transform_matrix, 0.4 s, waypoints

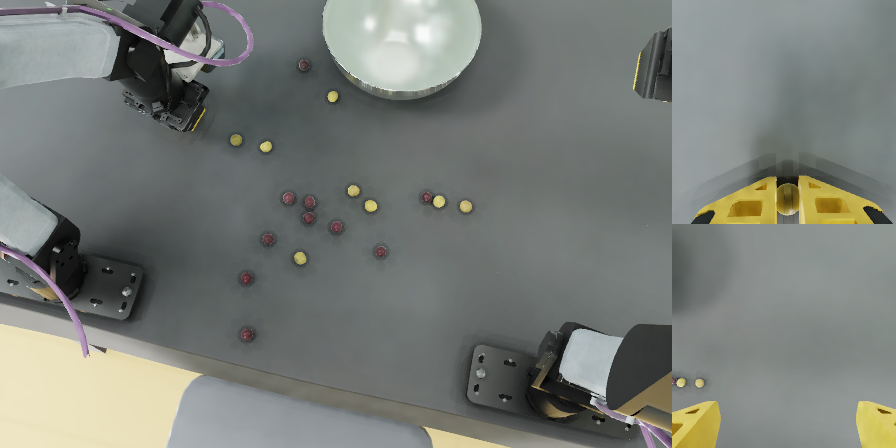R 276 -336 275, 43 3 -90, 7 -100 0, 66. L 260 230 13, 21 -7 -98, -30 -95 0, 6. Camera -157 -78 858, 34 7 -94, 23 -97 0
right matrix: 0.900 0.068 0.431 0.276 0.063 -0.998 0.027 -0.336 0.432 0.003 -0.902 0.275; gripper: 0.066
left matrix: 0.932 -0.297 0.206 0.260 -0.290 -0.955 -0.065 0.230 0.216 0.001 -0.976 0.013; gripper: 0.006

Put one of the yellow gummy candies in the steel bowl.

right matrix: 0.901 0.066 0.429 0.274 0.061 -0.998 0.026 -0.334 0.430 0.003 -0.903 0.276; gripper: 0.054
left matrix: 0.934 -0.293 0.202 0.259 -0.286 -0.956 -0.063 0.230 0.211 0.001 -0.977 0.013; gripper: 0.002
